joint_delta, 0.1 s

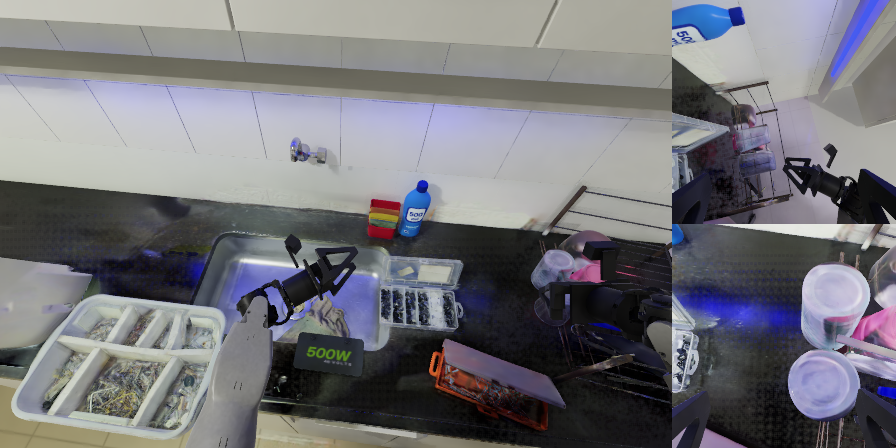R joints 28 -46 -10 126 -68 -53 -32, 436 -389 224, 61 -2 -79, 1 -100 3, 89. L joints -9 7 -5 -100 77 52 21, 504 29 229, 48 -87 10, -21 0 98, 89. Torso joints -45. Base. Head 0 54. Camera 160 59 821, 59 0 -80, 0 -100 0

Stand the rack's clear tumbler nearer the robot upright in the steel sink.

R506440500487414506458500 L500500500500500499500499 E500501
